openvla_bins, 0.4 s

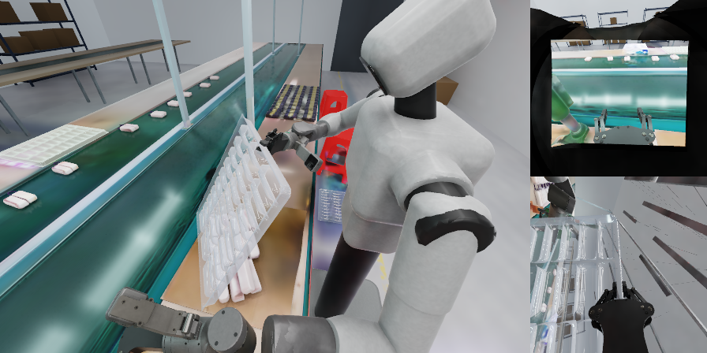R -9 -75 533, -46 21 -86, 46 -77 -43, 12. L -295 299 403, -96 15 24, 10 -61 78, 72. Camera 684, 0 -79 -62

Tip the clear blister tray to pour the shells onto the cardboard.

158 139 148 120 110 150 0 128 128 128 128 128 128 255
